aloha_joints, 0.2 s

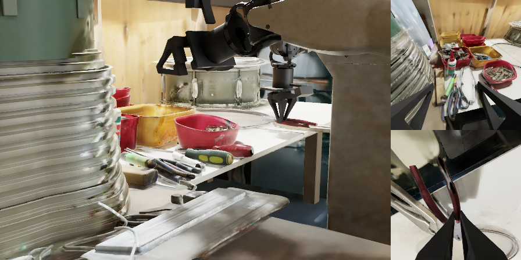R joints -47 -68 89 120 38 3 65, 344 -255 42, 0 -1 -100, 45 90 0, 12. L joints -53 2 17 -144 8 23 17, 306 276 218, 92 -14 -37, -15 -99 0, 89. Camera -266 1048 275, 56 -81 -18, -82 -57 0
[-0.933, 0.043, 0.288, -2.518, 0.137, 0.407, 0.305, 0.99, -0.814, -1.190, 1.559, 2.091, 0.671, 0.056, 1.141, 0.13]

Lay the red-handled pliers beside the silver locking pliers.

[-0.933, 0.043, 0.288, -2.518, 0.137, 0.407, 0.305, 0.99, -0.799, -1.175, 1.565, 2.070, 0.683, 0.059, 1.128, 0.00]
